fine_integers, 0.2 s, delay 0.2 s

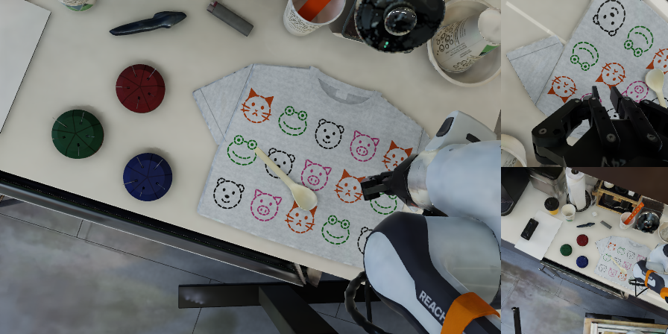R 427 -26 249, -2 2 -100, -25 97 2, 25. Camera 439 300 1010, 1 -15 -99, 1 -99 15
42664,-2615,24860,3926,-31026,-331,2473

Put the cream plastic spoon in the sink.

42605,4305,25196,8519,-30235,-2,2497
